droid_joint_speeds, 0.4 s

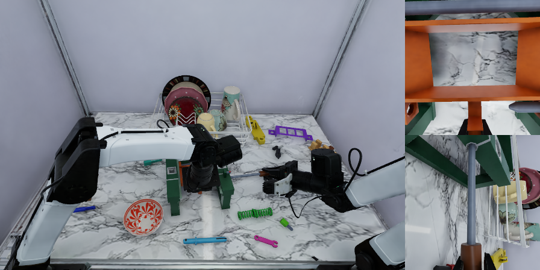R joints 19 85 16 41 -30 -85, 290 -213 86, 57 72 -40, 50 8 86, 18. L joints -65 128 109 -67 -15 -72, 235 10 84, 27 4 -96, 15 -99 0, 12. Camera -186 11 652, 77 -1 -64, 0 -100 2

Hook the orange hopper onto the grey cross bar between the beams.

[0.10, 0.02, 0.01, 0.03, 0.09, 0.05, 1.00, 0.00, 0.00, 0.00, 0.00, 0.00, 0.00, 1.00]
